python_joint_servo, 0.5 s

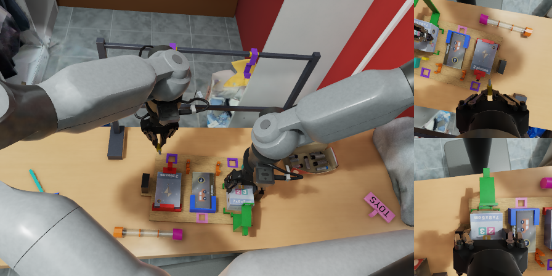R joints 57 74 -107 114 17 -2 -48, 334 -35 62, 0 0 -100, 16 99 0, 68. L joints 126 48 -85 -102 2 -30 66, 461 192 148, 2 2 -100, -11 99 2, 12. Camera 15 232 873, 53 -20 -83, -16 -98 14
right.servo_j([0.993, 1.299, -1.869, 1.995, 0.299, -0.033, -0.831])
right.gripper.move(0.068)
left.servo_j([2.206, 0.842, -1.482, -1.774, 0.029, -0.520, 1.154])
left.gripper.move(0.012)

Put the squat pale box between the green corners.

right.servo_j([0.936, 1.275, -1.844, 1.980, 0.250, -0.050, -0.858])
right.gripper.move(0.062)
left.gripper.move(0.000)
